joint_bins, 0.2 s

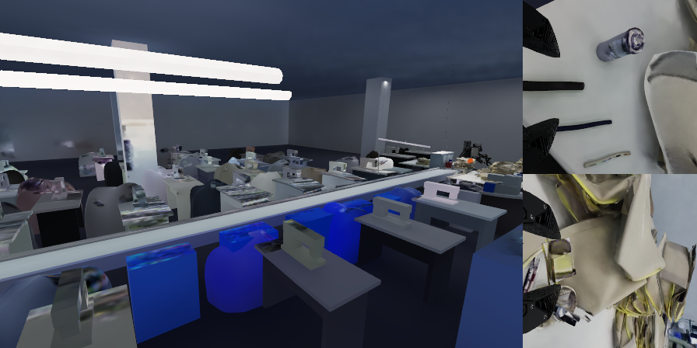R joints -1 -40 23 -130 -58 24 -65, 501 -256 225, 88 -26 -40, -29 -96 -2, 59. L joints 66 22 43 -125 20 24 -39, 173 455 72, 58 -21 -78, -34 -94 0, 78. Camera 5517 -7418 1355, -95 23 -21, 23 97 0

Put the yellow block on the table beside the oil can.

122 129 140 128 148 128 154 52 128 128 128 128 128 128 128 216
